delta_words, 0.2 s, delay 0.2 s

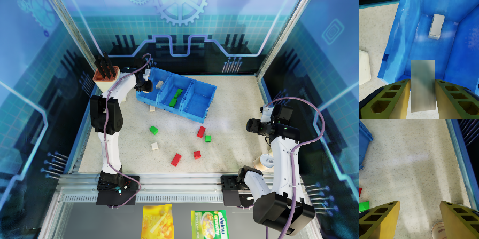R 375 672 348, 10 83 55, 98 1 -20, 61. L -201 724 633, 5 90 44, 99 1 -12, 33. Camera 847, 0 87 50, 100 0 0

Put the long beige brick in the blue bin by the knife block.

R right 0 close 1 L right 27 down 74 away 50 tipaway 1 cw 16 close 33
